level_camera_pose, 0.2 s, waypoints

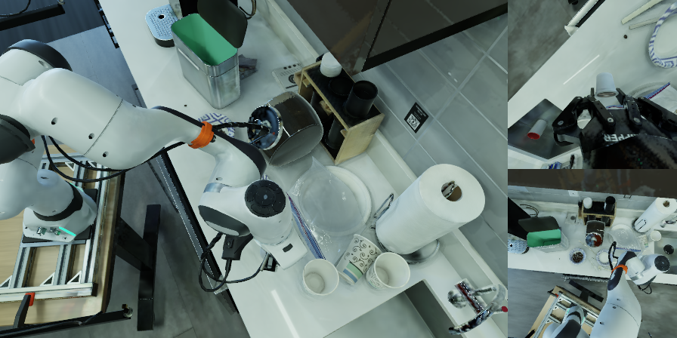R 60 882 219, 11 99 -3, 21 0 98, 50. Camera 988, 0 89 46, 100 0 0
R515721305511599497521500598050

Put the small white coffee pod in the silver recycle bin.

R512717314514599499516499599010
